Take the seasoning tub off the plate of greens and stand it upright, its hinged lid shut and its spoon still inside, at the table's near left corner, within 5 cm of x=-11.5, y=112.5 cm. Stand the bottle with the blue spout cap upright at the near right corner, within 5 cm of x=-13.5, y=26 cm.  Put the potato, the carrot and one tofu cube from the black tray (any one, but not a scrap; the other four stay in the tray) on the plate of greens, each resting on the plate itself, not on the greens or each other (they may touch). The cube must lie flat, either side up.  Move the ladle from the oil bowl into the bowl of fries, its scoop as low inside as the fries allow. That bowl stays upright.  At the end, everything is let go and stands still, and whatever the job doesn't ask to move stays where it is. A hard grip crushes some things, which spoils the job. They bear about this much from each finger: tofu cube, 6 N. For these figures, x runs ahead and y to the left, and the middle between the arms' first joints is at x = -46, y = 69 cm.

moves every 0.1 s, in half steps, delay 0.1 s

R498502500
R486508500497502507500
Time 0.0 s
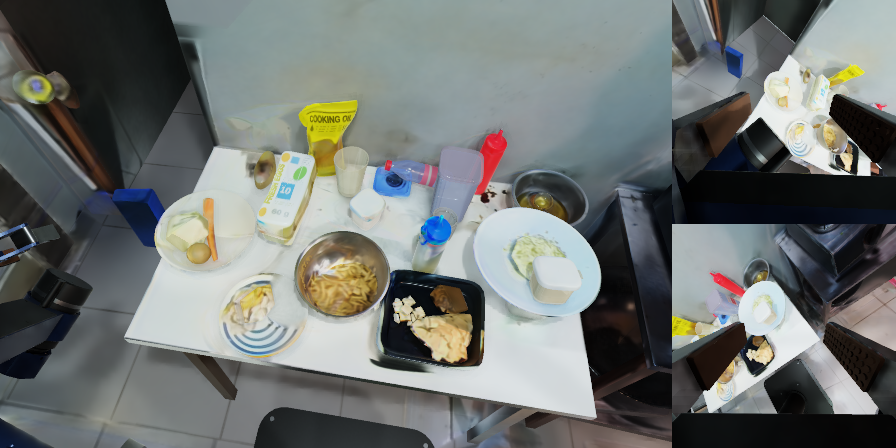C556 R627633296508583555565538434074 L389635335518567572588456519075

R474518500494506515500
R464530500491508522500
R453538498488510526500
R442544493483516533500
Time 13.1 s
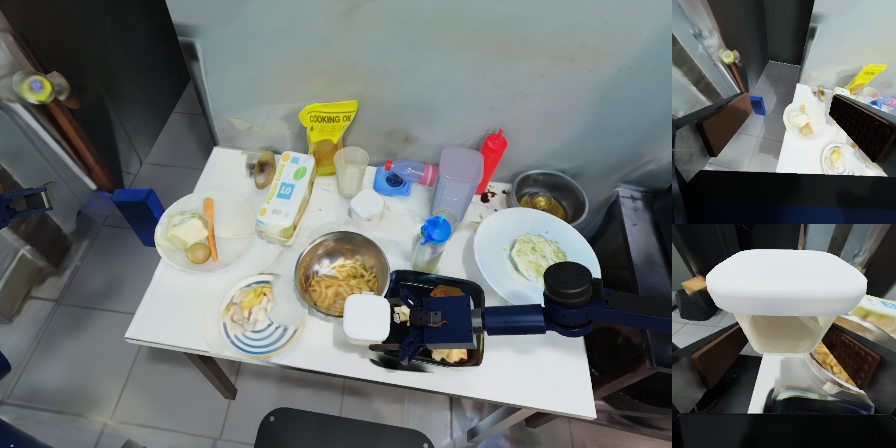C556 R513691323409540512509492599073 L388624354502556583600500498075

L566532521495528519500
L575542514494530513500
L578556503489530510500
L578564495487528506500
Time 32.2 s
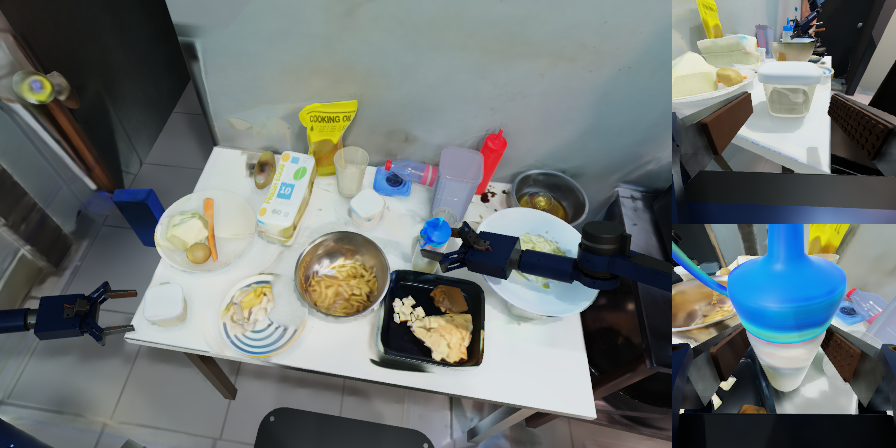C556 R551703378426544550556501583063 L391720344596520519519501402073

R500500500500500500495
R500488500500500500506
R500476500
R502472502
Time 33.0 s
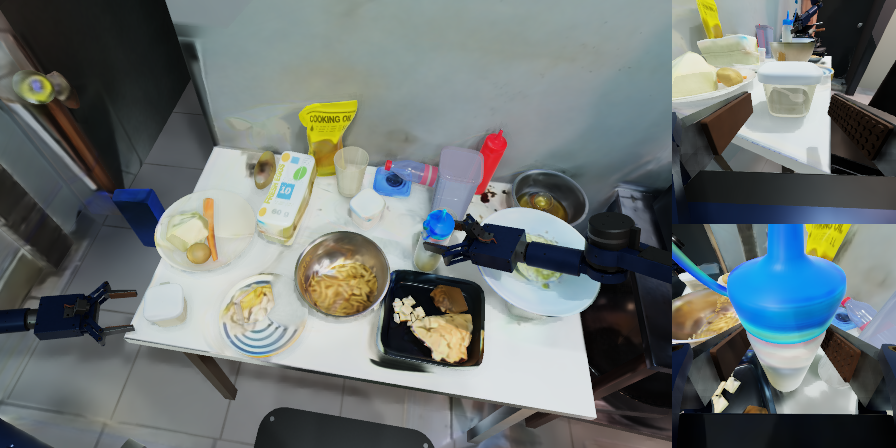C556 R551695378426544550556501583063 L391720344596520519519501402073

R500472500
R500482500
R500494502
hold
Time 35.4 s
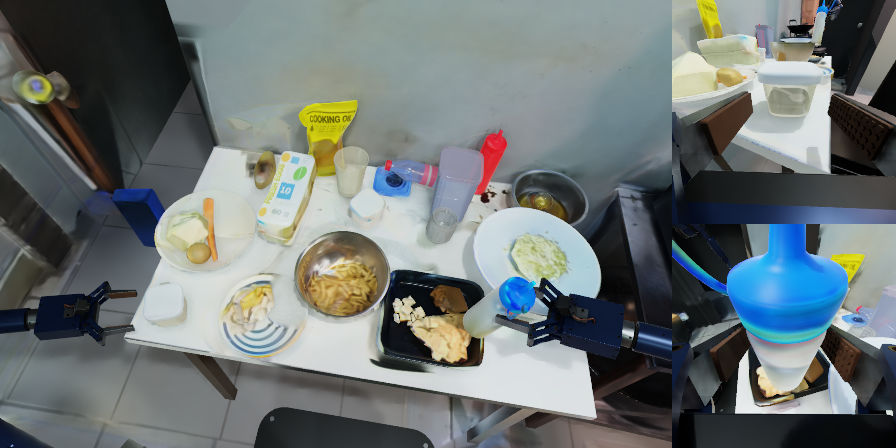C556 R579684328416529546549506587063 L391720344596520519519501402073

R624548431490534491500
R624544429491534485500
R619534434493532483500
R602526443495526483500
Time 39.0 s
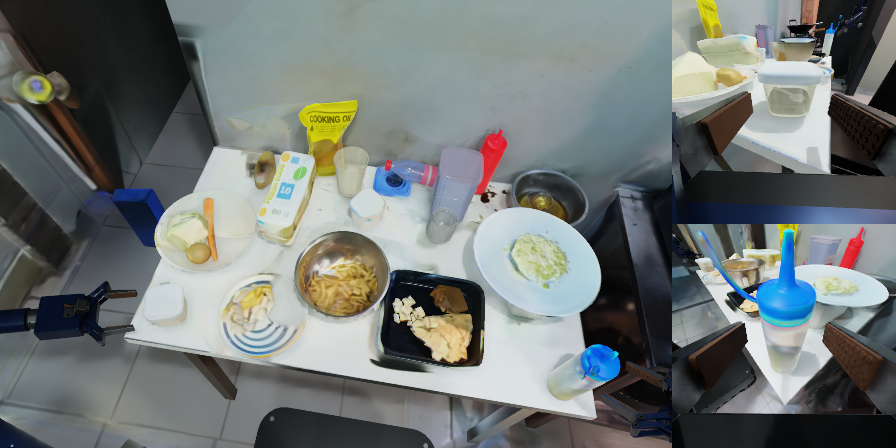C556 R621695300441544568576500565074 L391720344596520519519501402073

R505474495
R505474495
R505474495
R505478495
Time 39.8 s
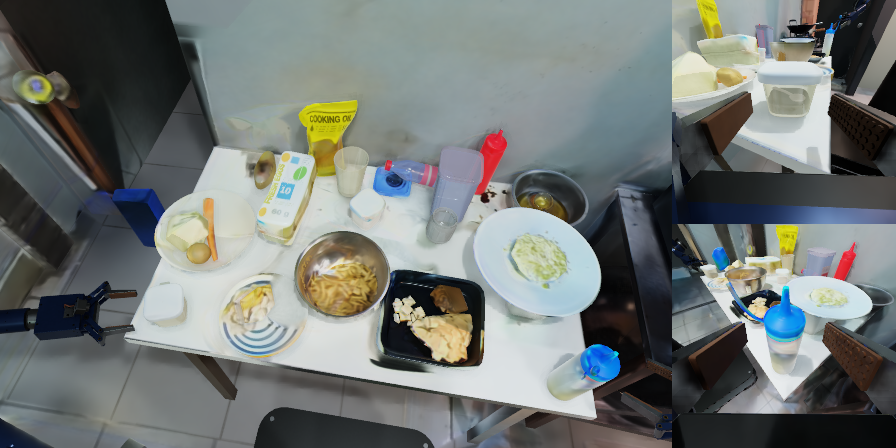C556 R623685298441544568576500565074 L391720344596520519519501402073

R505474495
R506480497
R504492497
hold
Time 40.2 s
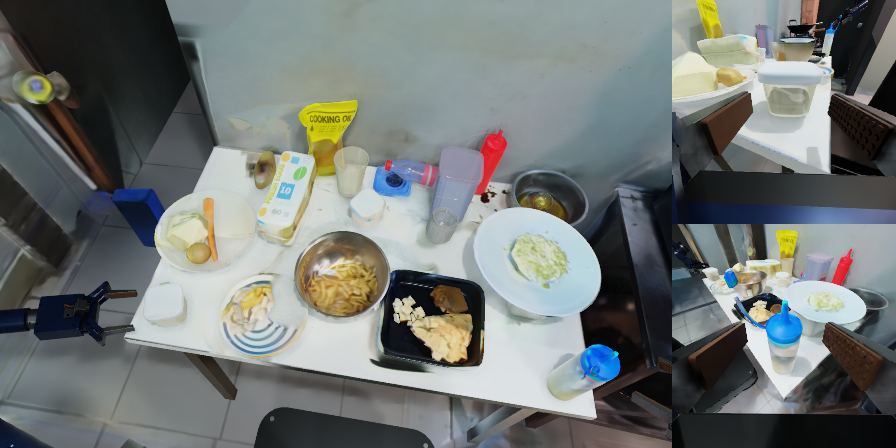C556 R624681297442544568576500565074 L391720344596520519519501402073

hold
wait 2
R495496509501502504500
R485490535498514512500
R472480565494528525500
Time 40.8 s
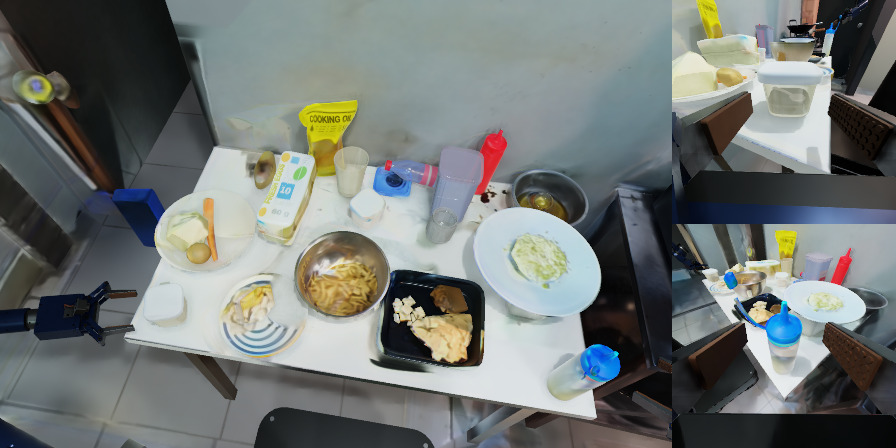C556 R623680300443543570579504561074 L391720344596520519519501402073

R459468586490536540500
R449458596486542553500
R437450596482546564500
R429448587478548573500
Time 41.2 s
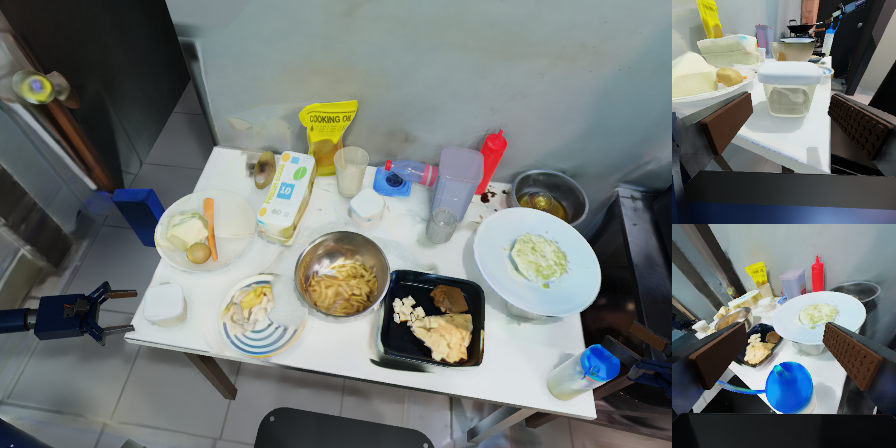C556 R613672320455532583585542531074 L391720344596520519519501402073

R416448571473542582500
R403452552468538586500
R398458531465530583500
R392462512462524579500
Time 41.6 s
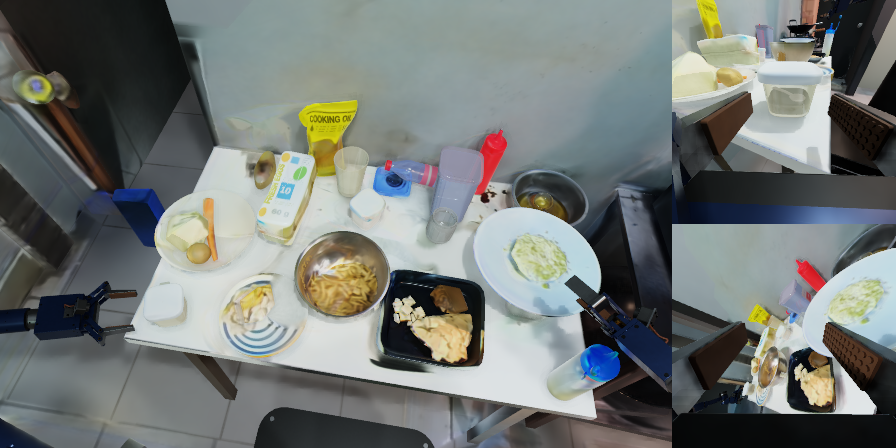C556 R594663332463528589545589491074 L391720344596520519519501402073

R398466495465516569500
R406470485469512558500
R430478483479506542500
R458486489488502524500
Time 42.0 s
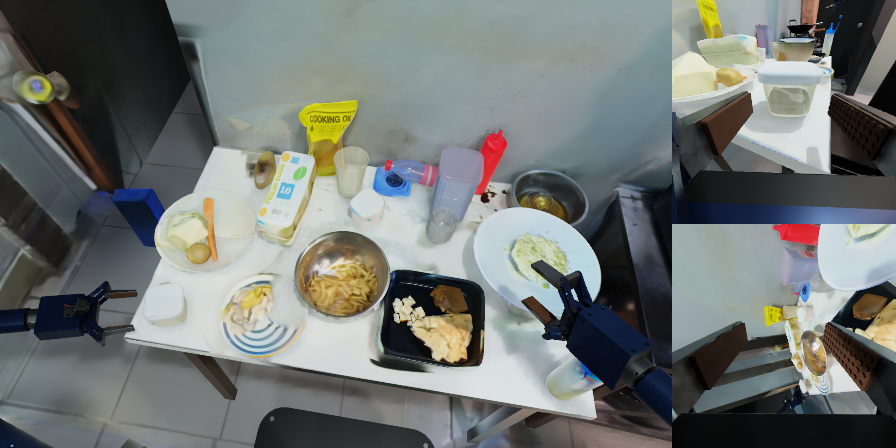C556 R574657330459531585501594466074 L391720344596520519519501402073

R483494495495500509500
hold
hold
hold
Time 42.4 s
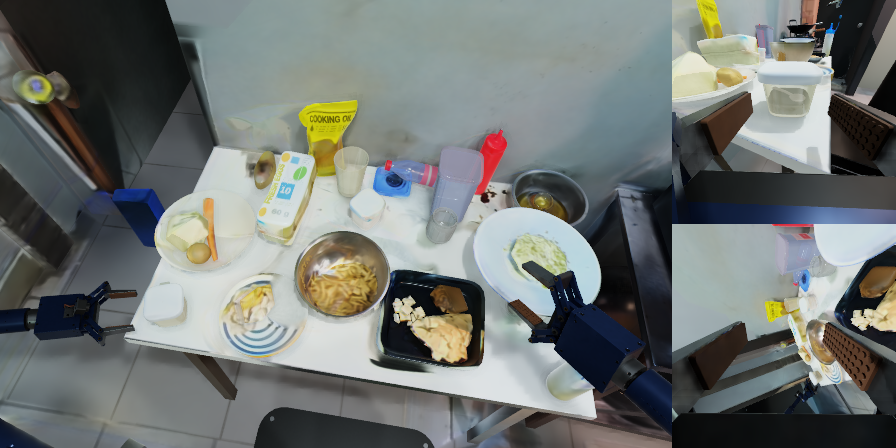C556 R572656329458531585497593464074 L391720344596520519519501402073

hold
R498504502500500498500
R496514503499496494500
R493526505497490492500
R491536510496486488500
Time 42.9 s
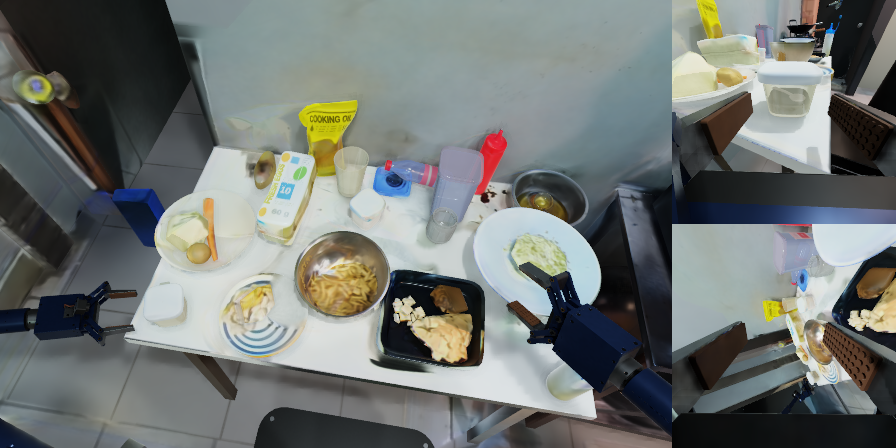C556 R571660330456534583502593463074 L391720344596520519519501402073

R488548512497482482500
R484556513497478480500
R480564515496476478500
R477570520498472474500
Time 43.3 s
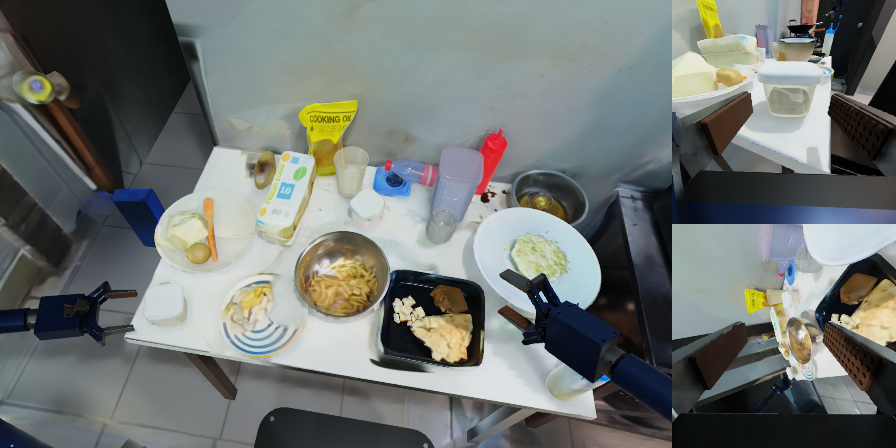C556 R569672332450544574523590462074 L391720344596520519519501402073

R468580517495466472500
R469582523497462468500
R468578526499460468500
R468580528498458466500
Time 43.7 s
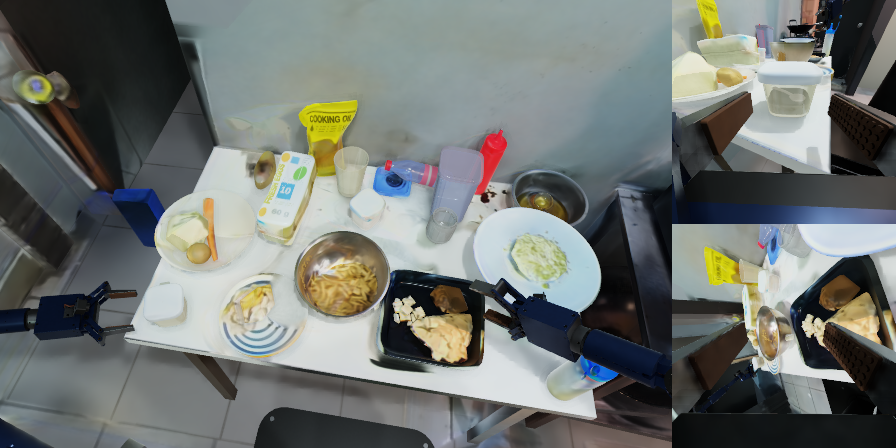C556 R564691337444560558554579470074 L391720344596520519519501402073

R461578525498456464500
R458570527500454465500
R458564527500452464500
R462556529500454464500
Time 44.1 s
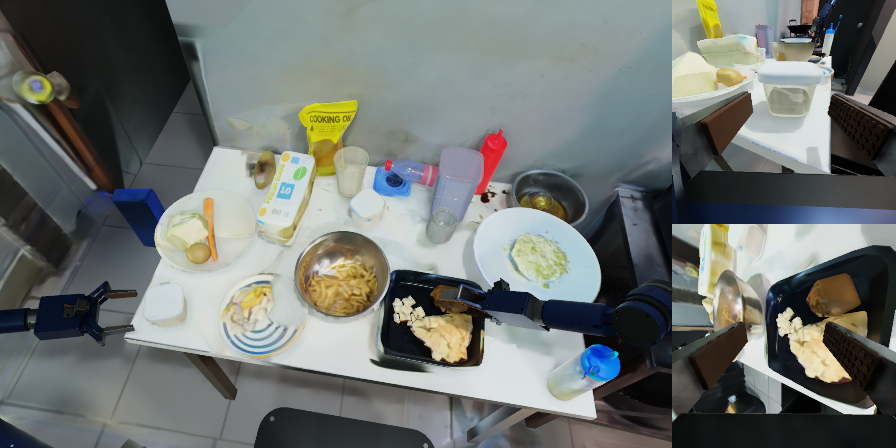C556 R557708342447576537581559494074 L391720344596520519519501402073

R460544525500452464500
R459534523498452464500
R461524519498454466500
R462514516498456466500
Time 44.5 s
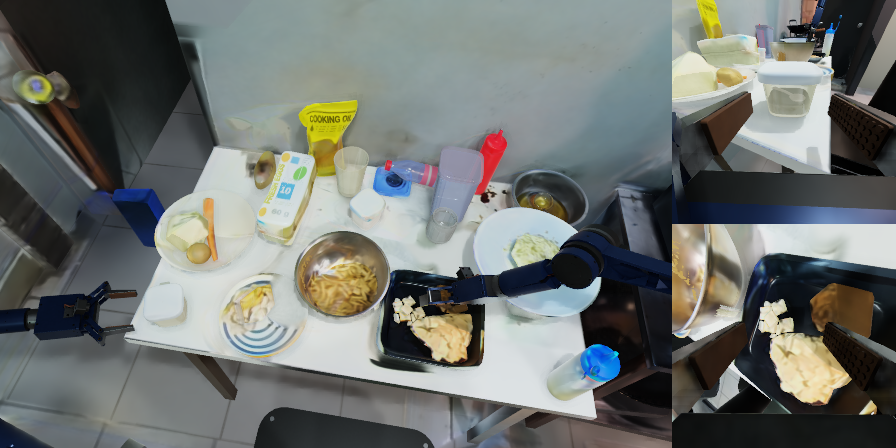C556 R550717347461590519591534525074 L391720344596520519519501402073

R466504514496456466500
R467496508495460470500
R468488503497464472500
R472484501498466474500
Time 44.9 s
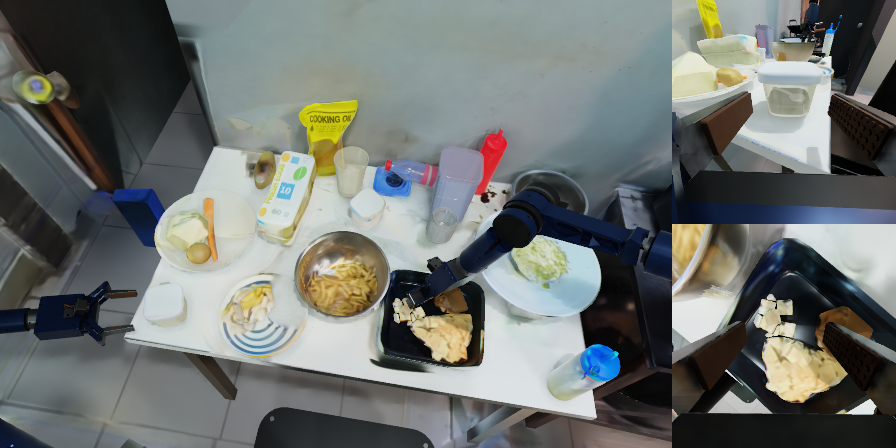C556 R545717348480598507585514551074 L391720344596520519519501402073

R475480498496468476500
R479478495494474479500
R483478495495480483500
R487482494498484486500
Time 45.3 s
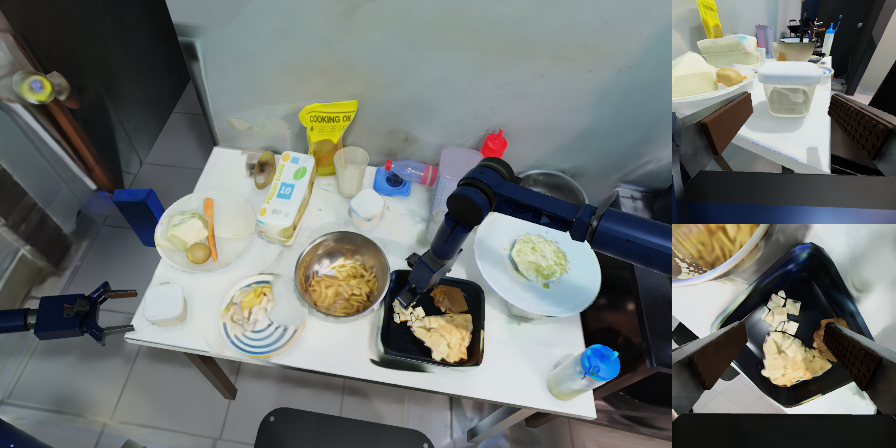C556 R542712348495600501574503567074 L391720344596520519519501402073

R491488495498488490500
R493492497499492494500
R496498501
hold
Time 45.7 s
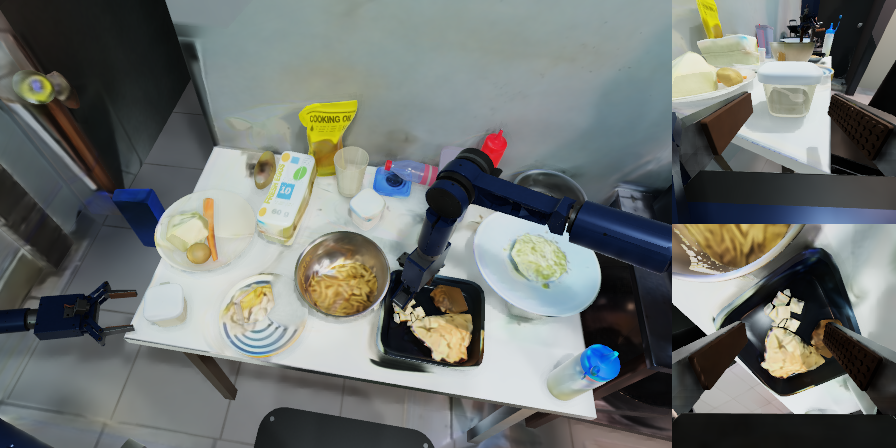C556 R540710347500600500570500572074 L391720344596520519519501402073

hold
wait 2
R500518500
R500550500
R502556498
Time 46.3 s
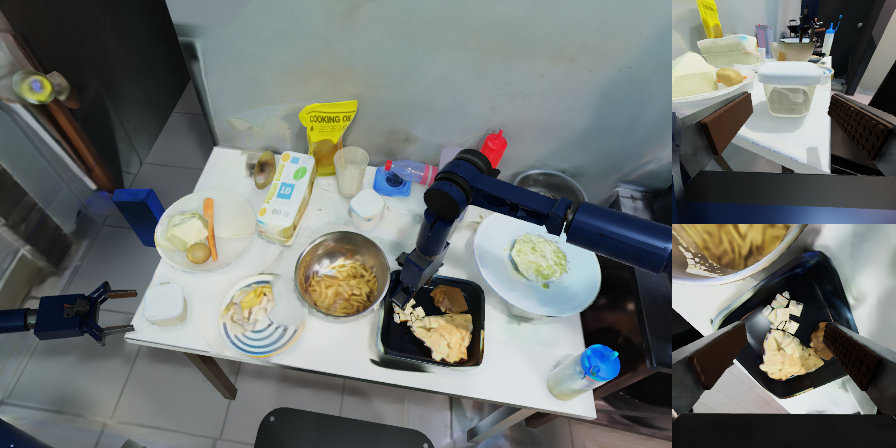C556 R540715348500600501570499572074 L391720344596520519519501402073

R501530496
R500506498
hold
hold
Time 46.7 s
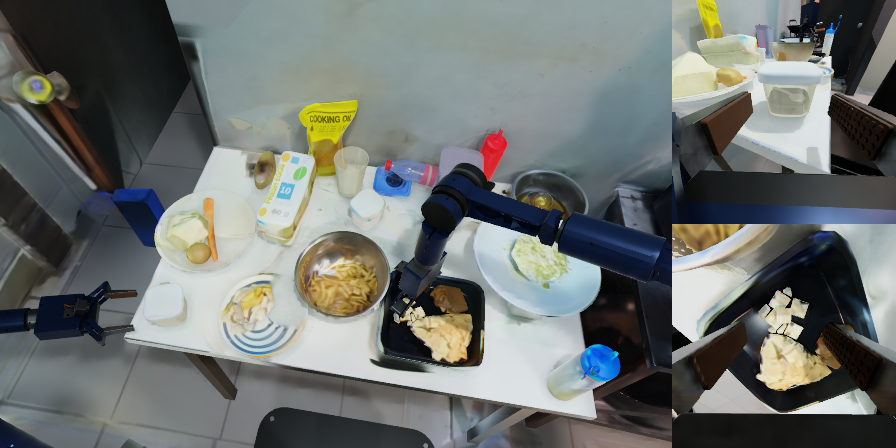C556 R541719347500600500570500572074 L391720344596520519519501402073

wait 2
R498512500500500500471
R496524503500500500471
R492526503500500500479
R494524501
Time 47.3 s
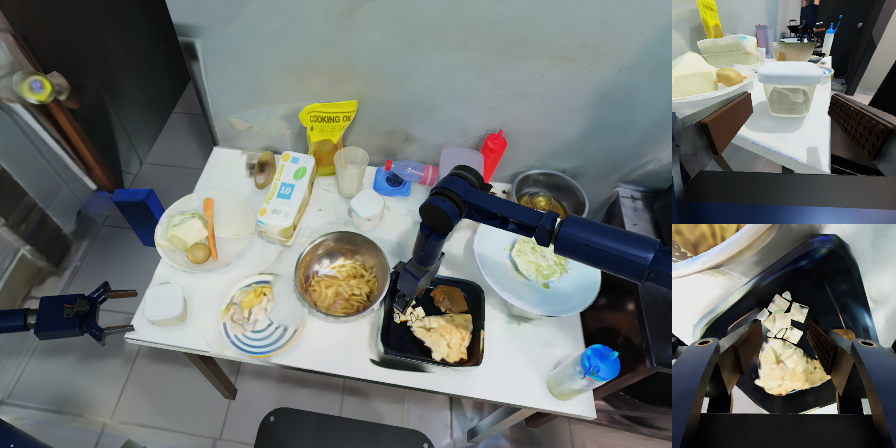C556 R540722348500600500570500572043 L391720344596520519519501402073

R498522500500500500488
R500520500500500500487
R500516498500500500491
R500512498
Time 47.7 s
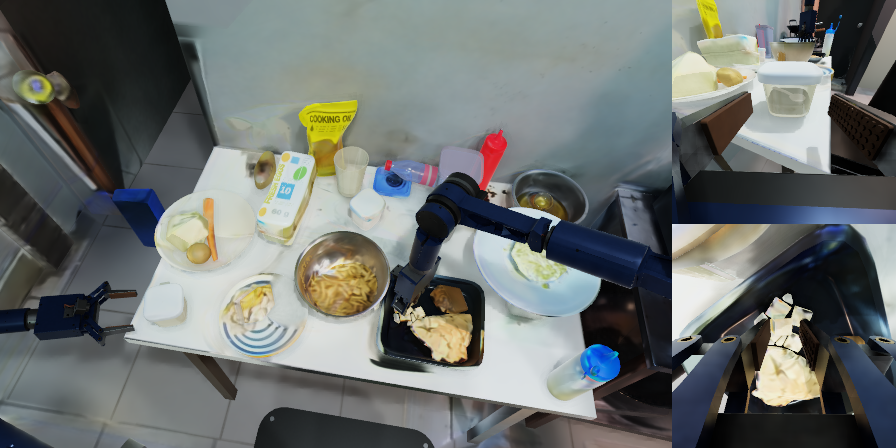C556 R539726348500600500570500572030 L391720344596520519519501402073

R500508500
R500504500
hold
hold
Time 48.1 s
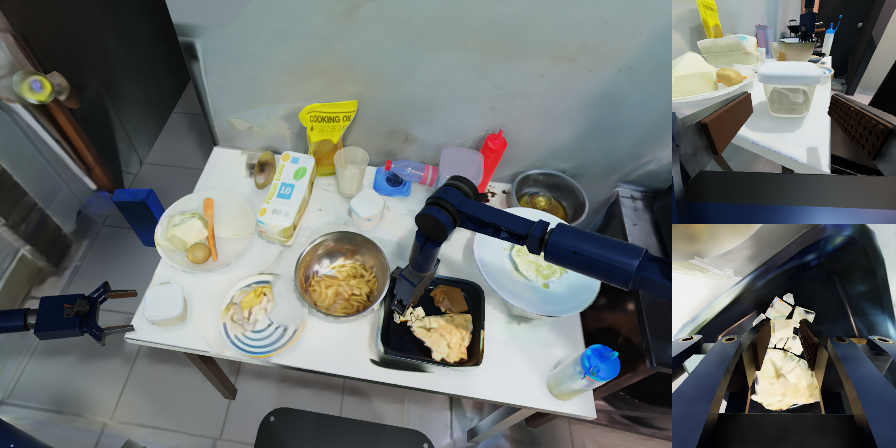C556 R539727348500600500570500572030 L391720344596520519519501402073

R500500500500500500489
R500500500500500500489
R500502500500500500492
hold
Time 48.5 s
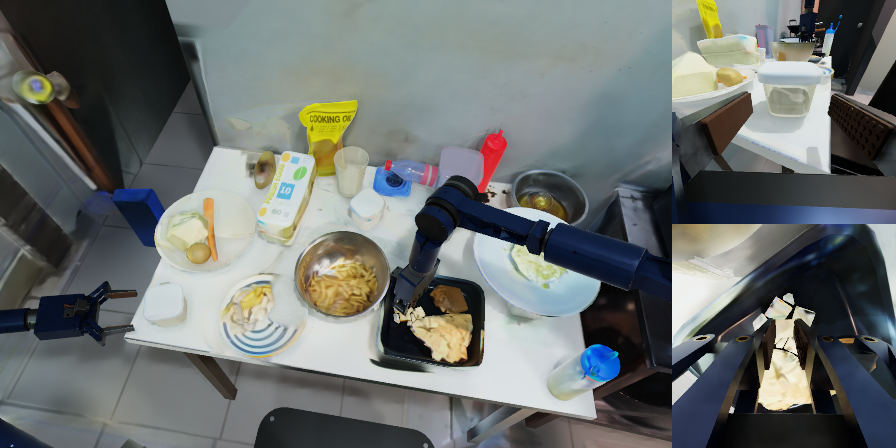C556 R539727348500600500570500572019 L391720344596520519519501402073

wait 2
R500488500
R500476500
R500472500
R500470502
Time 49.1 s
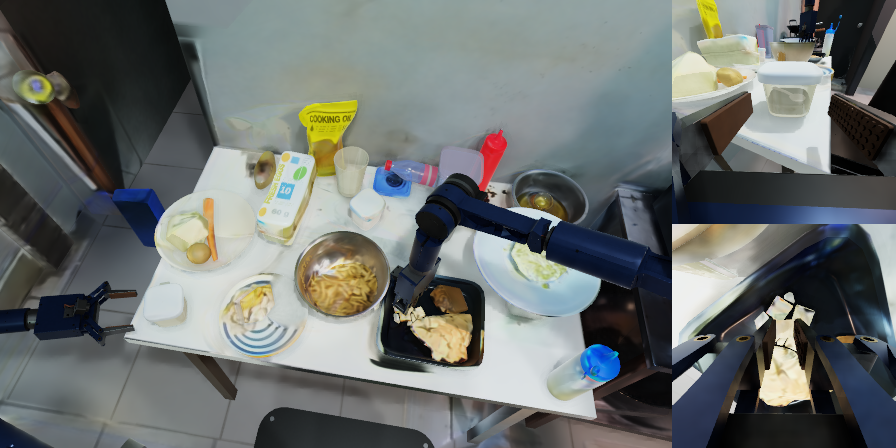C556 R539724348500600500570500572019 L391720344596520519519501402073

R500472502
R500472502
R500484500
hold
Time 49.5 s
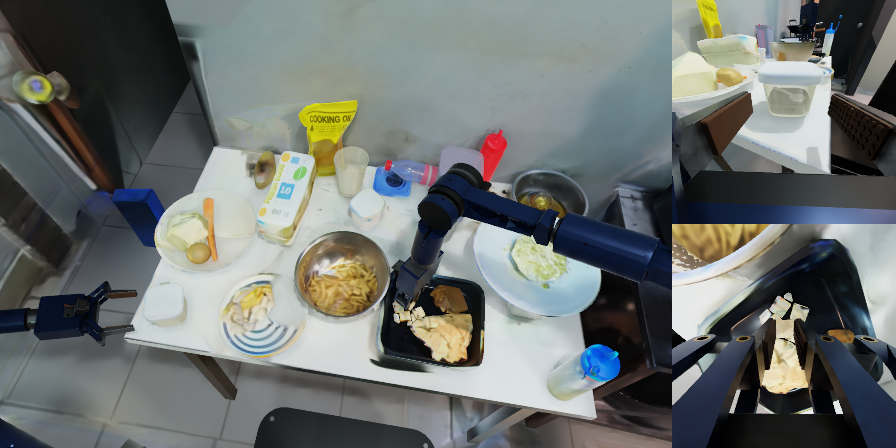C556 R539719348500600500570500572019 L391720344596520519519501402073

hold
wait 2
R507496503498506500500
R522486509496522503500
R539474514494540503500
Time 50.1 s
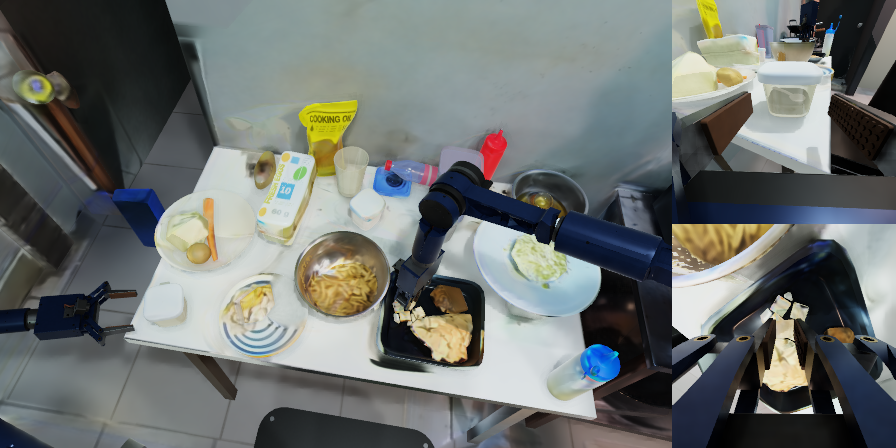C556 R541718348499600499575501566019 L391720344596520519519501402073

R558464519492556503500
R566454521493566505500
R572446520491572508500
R574442518489574508500
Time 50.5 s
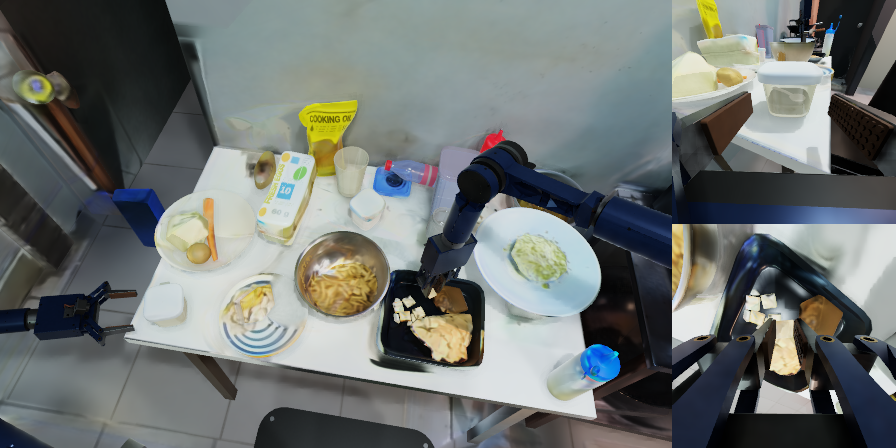C556 R555708352493600494597508522019 L391720344596520519519501402073

R572440517487574506500
R561444514487566506500
R550452510489556506500
R540462508493542505500
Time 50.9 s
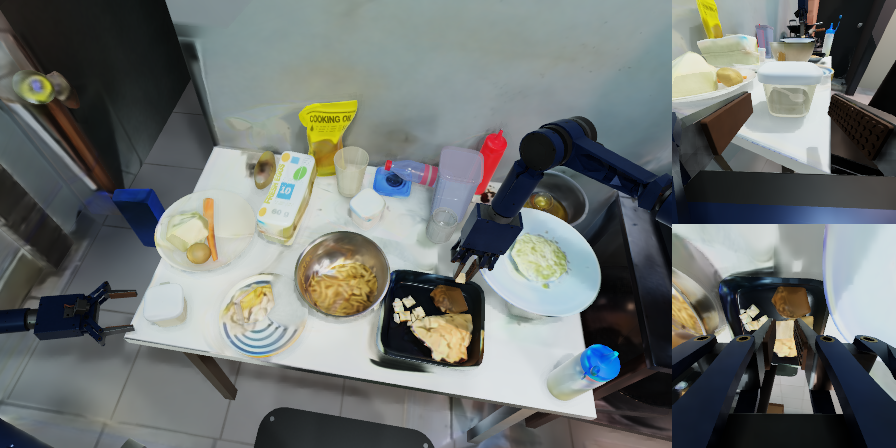C556 R567697354484598489595512471019 L391720344596520519519501402073

R525476504497526505500
R511490502498510500500
hold
hold
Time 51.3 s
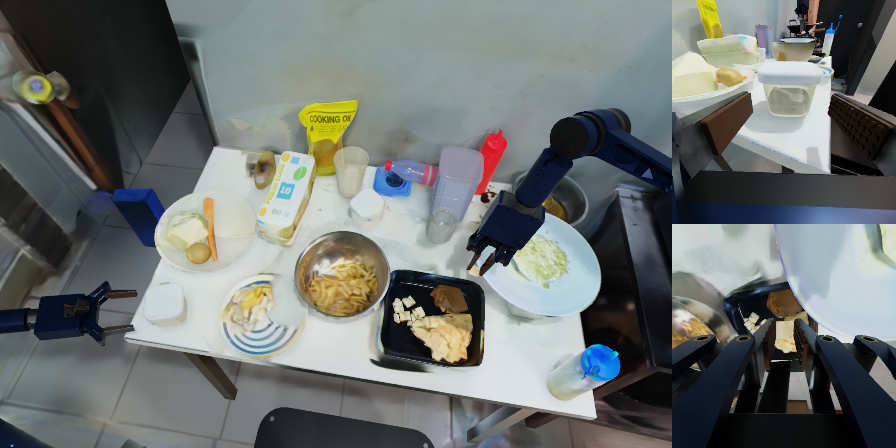C556 R571693355482598489591512460019 L391720344596520519519501402073

hold
hold
R504502501500504500500
R513502504500514498500
R528504510497528494500
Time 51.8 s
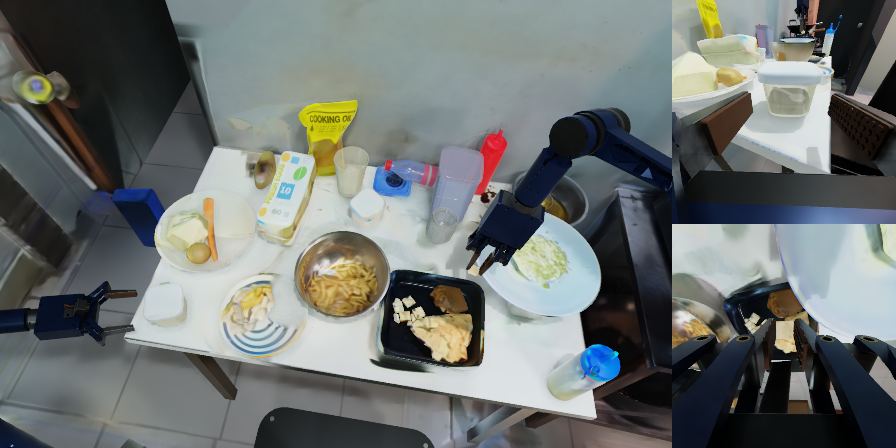C556 R572693355482598490589512455019 L391720344596520519519501402073

R541506514497538492500
R549506516497546492500
R558508519496552490500
R560508518496554490500
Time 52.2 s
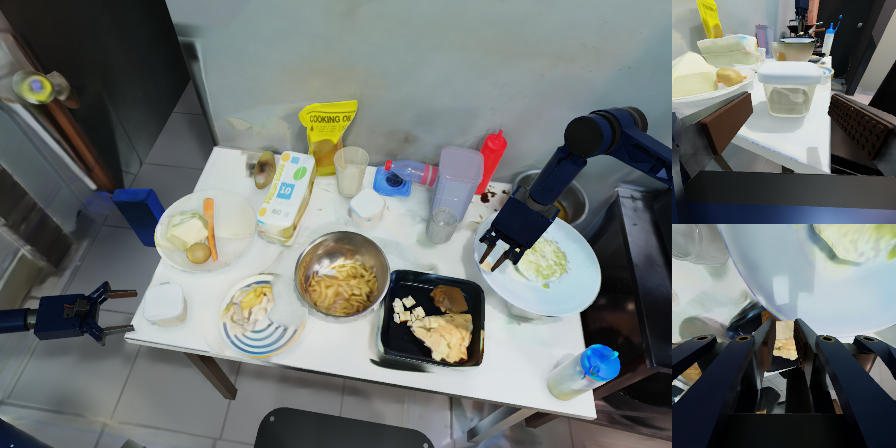C556 R582695359486599493569505427019 L391720344596520519519501402073

R557506515497554492500
R555506513497550492500
R548506510499542492500
R536504506499532494500
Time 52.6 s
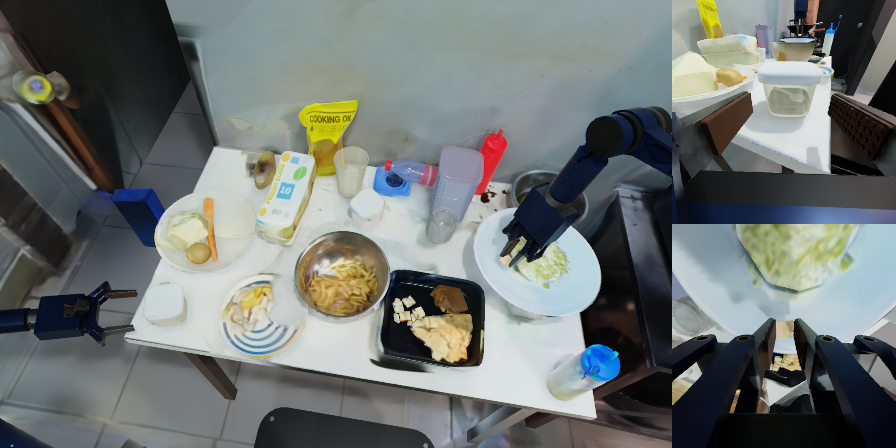C556 R593696362490599496537500407019 L391720344596520519519501402073

R523502504500518498500
R509500503
hold
hold
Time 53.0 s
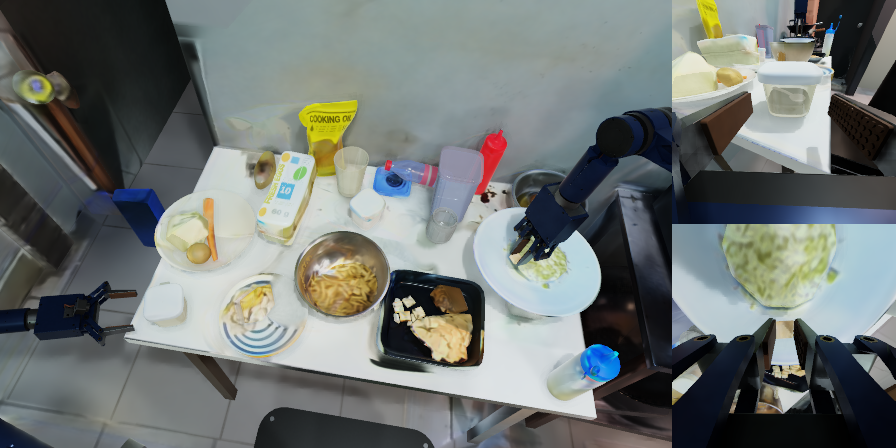C556 R596696362490599497529500404019 L391720344596520519519501402073

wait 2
R500520500500502500500
R500560502500508500500
R504566499500508500500
R501532496
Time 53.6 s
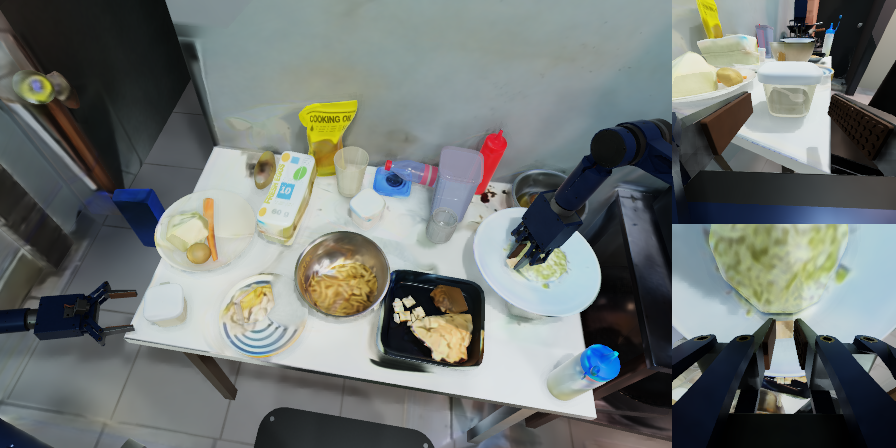C556 R596705362490599497525500403019 L391720344596520519519501402073

R502508498
hold
hold
hold
R498498500500500500512
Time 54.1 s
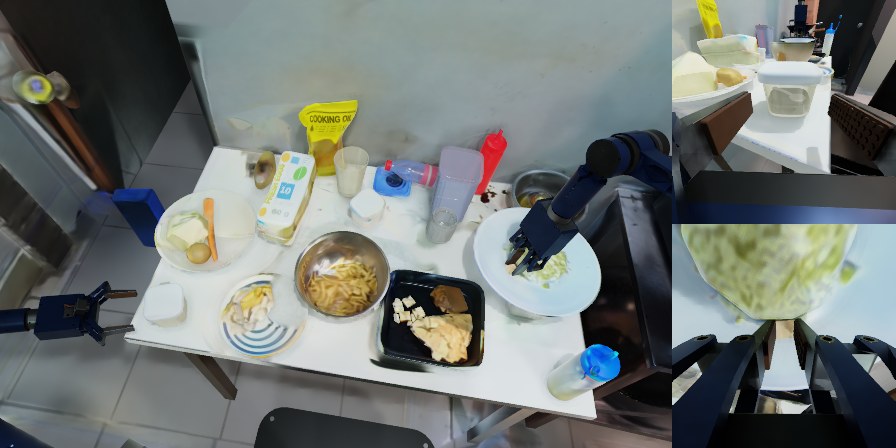C556 R597707362490599497525500403019 L391720344596520519519501402073

R500500500500500500512
R500500500500500500509
hold
hold
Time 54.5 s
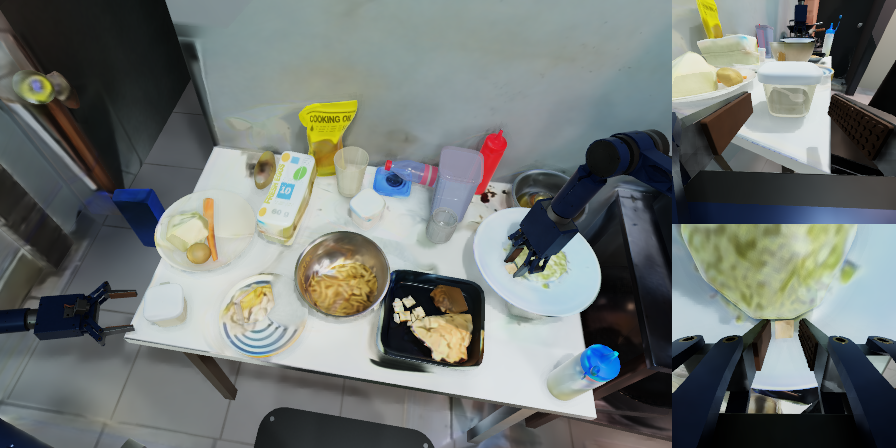C556 R596707362490599497525500403030 L391720344596520519519501402073

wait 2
R500488500
R500476500
R498472500
R500472500
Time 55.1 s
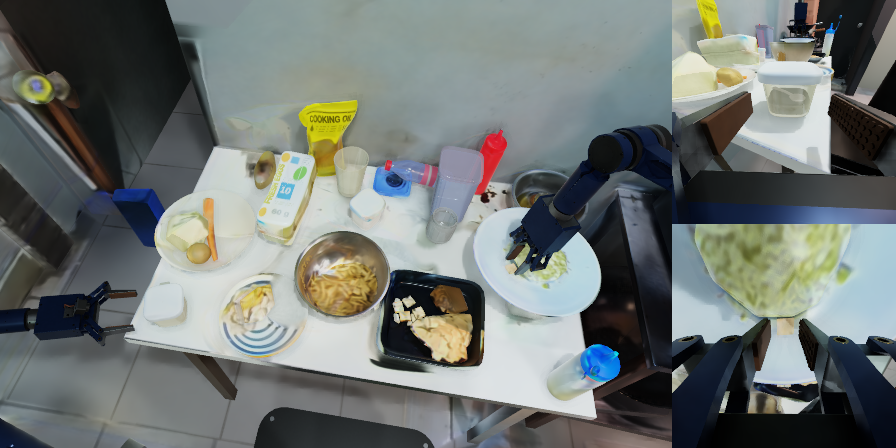C556 R596703362490599497525500403030 L391720344596520519519501402073

R500472502
R500472502
R500470500
R500478500
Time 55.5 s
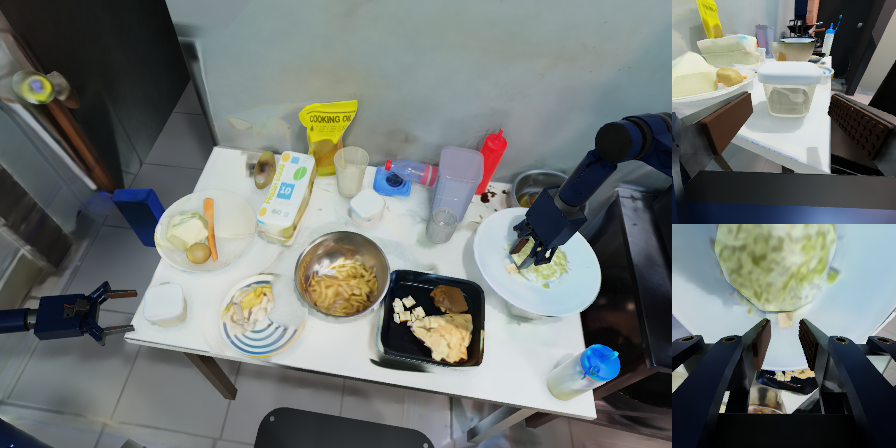C556 R596697362490599497525500403030 L391720344596520519519501402073

R500490502
hold
hold
hold
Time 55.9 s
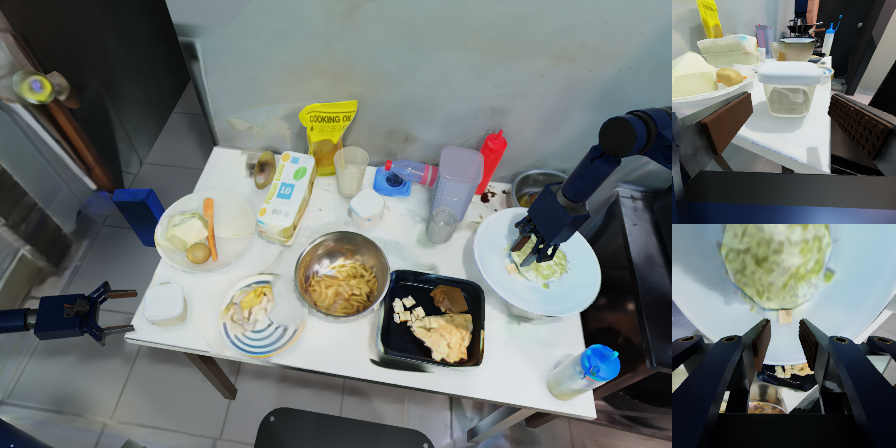C556 R596696362490599497525500403030 L391720344596520519519501402073

hold
R512504514503496495500
R543512554514482488500
R576518595525468480500
R600516613530460471500
R605506610527458465500
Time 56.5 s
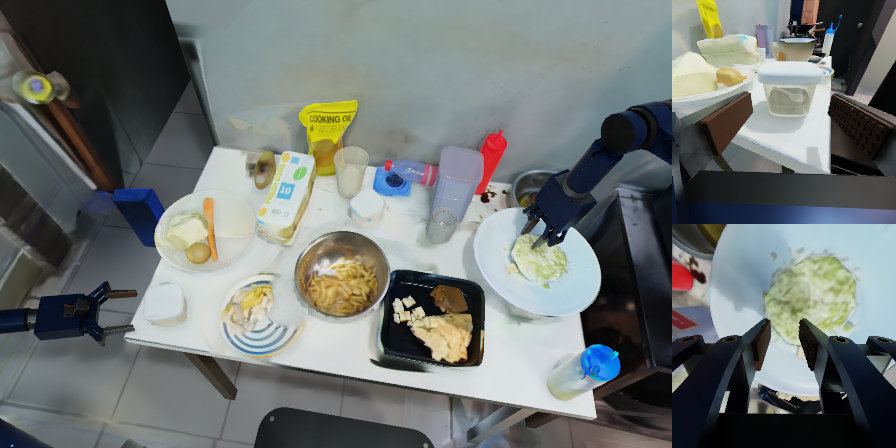C556 R612697381504599514547510412030 L391720344596520519519501402073

R590498591519462468500
R555498554511476478500
R522500521505492491500
R505500503
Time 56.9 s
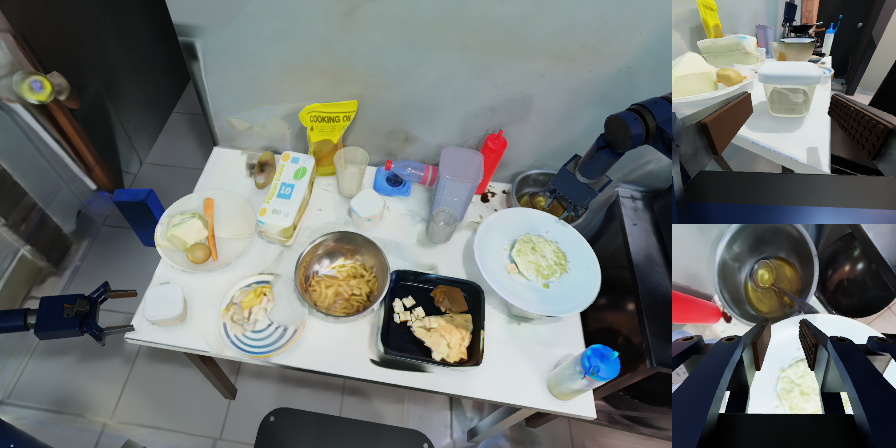C556 R625697394517595526564509424030 L391720344596520519519501402073

hold
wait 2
R500500500500496498500
R505502505499488496500
R510504511497478494500
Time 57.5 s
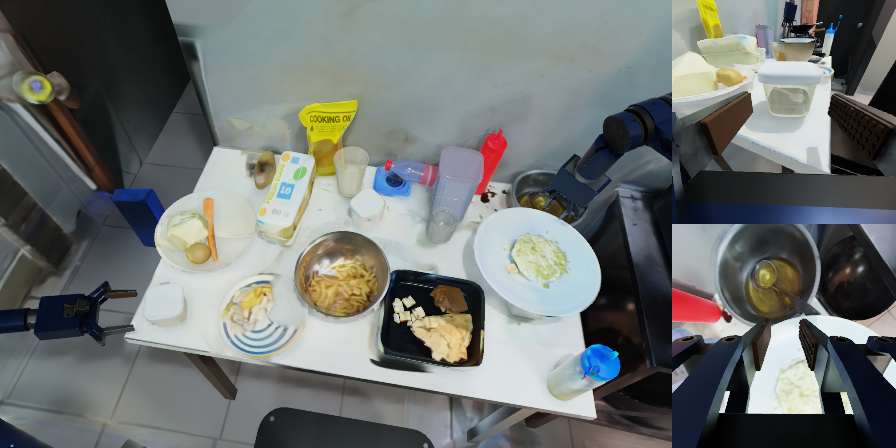C556 R625697395517595526568508427030 L391720344596520519519501402073

R514506512496468490500
R515506516498462488500
R517508515498460486500
R518508513496462487500
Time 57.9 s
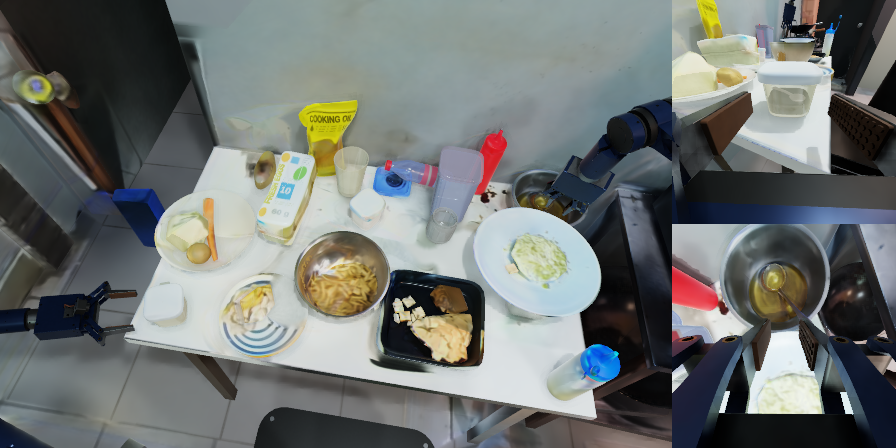C556 R629699398517594529586500448030 L391720344596520519519501402073

R514506512496466488500
R512504510498474490500
R507502507499484494500
R502502502500494498500
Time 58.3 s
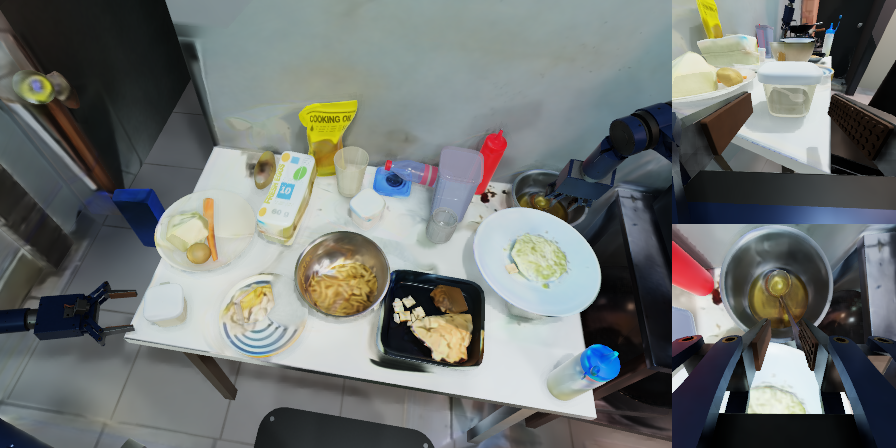C556 R631699400518593531594493466030 L391720344596520519519501402073

hold
hold
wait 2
R505510507502496502500
R508518513505492505500
